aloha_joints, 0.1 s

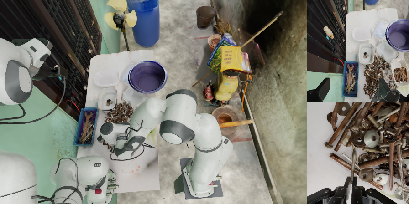R joints 44 24 24 -132 -20 152 31, 179 186 36, 1 0 -100, 79 -62 0, 7. L joints 4 -50 3 -122 0 98 8, 344 350 616, 45 -1 -89, -4 -100 -1, 88. Camera -141 -42 1197, 49 -2 -87, -7 -100 -2
[0.071, -0.876, 0.051, -2.125, -0.002, 1.706, 0.135, 1.00, 0.765, 0.419, 0.416, -2.300, -0.343, 2.661, 0.535, 0.08]

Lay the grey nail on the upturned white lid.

[0.071, -0.876, 0.051, -2.125, -0.002, 1.706, 0.135, 1.00, 0.700, 0.302, 0.483, -2.319, -0.244, 2.571, 0.451, 0.00]
